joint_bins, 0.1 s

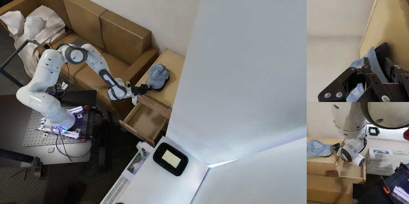R joints 61 60 -31 -115 -154 119 108, 655 259 56, 96 23 -15, -15 -4 -99, 30. Camera 622 -485 1258, 4 45 -89, 100 -7 0

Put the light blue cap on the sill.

129 129 127 130 128 129 129 89
